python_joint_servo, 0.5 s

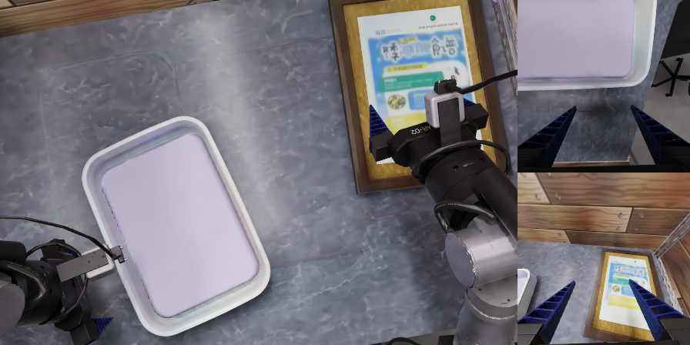R joints -12 -7 -7 -138 -13 86 -92, 448 -223 232, 83 11 -55, 12 -99 -1, 103. L joints -6 67 -3 -113 83 92 137, 244 316 119, -11 -30 -95, -94 -27 20, 103. Camera 292 32 1011, 11 -2 -99, -18 -98 0
right.servo_j([-0.203, -0.117, -0.128, -2.417, -0.232, 1.501, -1.610])
right.gripper.move(0.103)
left.servo_j([-0.108, 1.174, -0.056, -1.976, 1.443, 1.601, 2.392])
left.gripper.move(0.103)

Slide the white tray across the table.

left.servo_j([-0.150, 1.231, -0.166, -1.977, 1.458, 1.579, 2.406])
